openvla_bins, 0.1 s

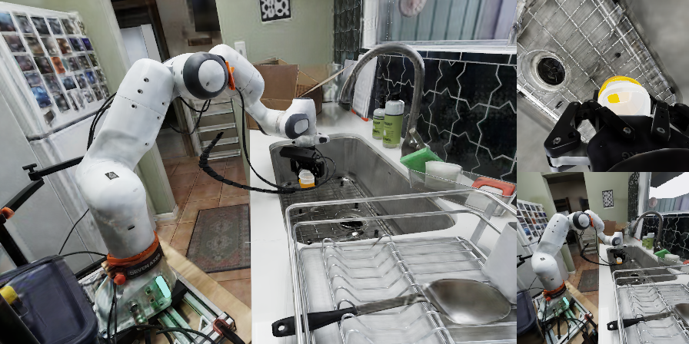R 206 42 1095, 14 90 42, -76 -17 62, 75. Camera 676, -13 -89 -44

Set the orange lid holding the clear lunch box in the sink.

130 131 133 128 128 128 116
